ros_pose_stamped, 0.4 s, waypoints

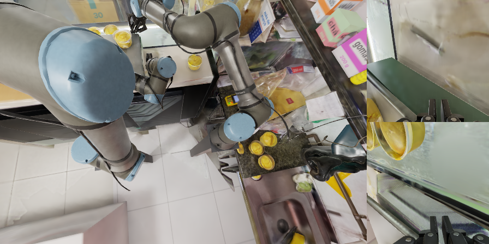R 716 149 86, -36 63 -69, 0 -73 -68, 10. L 452 70 87, 63 31 -71, -75 -1 -67, 9. Camera -113 -3 746, 29 -12 -95, -15 -99 7
right_pose: {position: {x: 0.7164, y: 0.1491, z: 0.0859}, orientation: {x: -0.916, y: -0.067, z: 0.168, w: 0.359}}
right_gripper: {position: 0.0099}
left_pose: {position: {x: 0.4519, y: 0.0703, z: 0.0873}, orientation: {x: -0.695, y: 0.610, z: -0.146, w: 0.351}}
left_gripper: {position: 0.0094}

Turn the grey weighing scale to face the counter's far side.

right_pose: {position: {x: 0.7156, y: 0.1488, z: 0.0719}, orientation: {x: -0.919, y: -0.067, z: 0.183, w: 0.343}}
right_gripper: {position: 0.0097}
left_pose: {position: {x: 0.4296, y: 0.0700, z: 0.0782}, orientation: {x: -0.695, y: 0.604, z: -0.127, w: 0.368}}
left_gripper: {position: 0.0095}
